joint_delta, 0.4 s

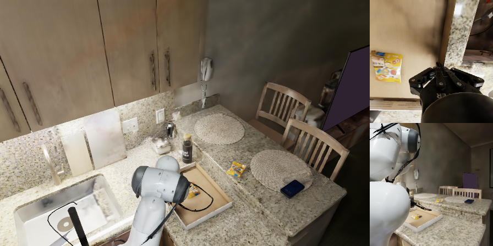R joints 22 26 21 -125 -18 150 -30, 395 394 23, 1 1 -100, -100 2 -1, 5. Camera -152 -501 1354, 48 66 -58, 80 -59 0

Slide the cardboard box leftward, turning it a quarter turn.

R491492507488501496491495
